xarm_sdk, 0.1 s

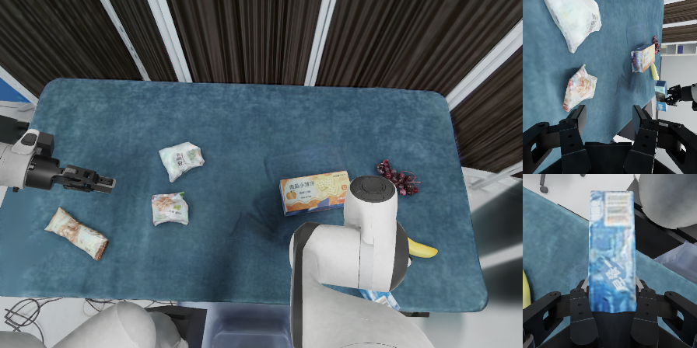R 219 -252 108, -31 -23 -92, -57 82 -1, 43. L 351 392 173, 5 -84 -55, 0 -55 84, 53. Camera 145 -21 868, 37 5 -93, 11 -99 -1
right.set_servo_cartesian([219.5, -251.7, 108.2, -179.3, -22.6, -145.8])
right.set_gripper_position(428)
left.set_servo_cartesian([350.6, 391.7, 173.4, 123.2, -1.4, 2.3])
left.set_gripper_position(533)

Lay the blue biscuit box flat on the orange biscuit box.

right.set_servo_cartesian([219.6, -250.7, 106.1, -179.7, -22.8, -145.5])
right.set_gripper_position(429)
left.set_servo_cartesian([344.6, 398.1, 167.6, 123.0, 0.0, 0.9])
left.set_gripper_position(534)
